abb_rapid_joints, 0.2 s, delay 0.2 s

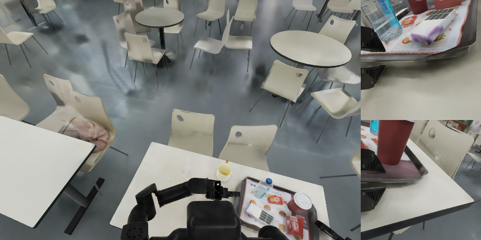R joints 41 -41 -65 -63 -41 57 76, 158 -668 28, 78 35 -51, -24 -59 -77, 24. L joints -47 13 -76 -89 -62 -21 -34, 326 -257 27, 13 -80 -58, 24 60 -77, 24. Camera -55 78 1170, 66 0 -75, -1 -100 -1
T_ROB_R: MoveAbsJ [41.4,-41.1,-65.1,-63.2,-41.2,57.5,76.4], vmax, fine, tool0;
T_ROB_R: g_MoveTo 24.4;
T_ROB_L: MoveAbsJ [-46.8,13.1,-76.5,-89.3,-62.0,-20.6,-33.8], vmax, fine, tool0;
T_ROB_L: g_MoveTo 24.1;

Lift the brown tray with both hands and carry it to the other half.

T_ROB_R: MoveAbsJ [41.3,-41.1,-64.9,-63.0,-41.1,57.3,76.4], vmax, fine, tool0;
T_ROB_R: g_MoveTo 0.0;
T_ROB_L: MoveAbsJ [-46.8,12.9,-76.6,-89.5,-61.9,-20.5,-34.6], vmax, fine, tool0;
T_ROB_L: g_MoveTo 0.0;
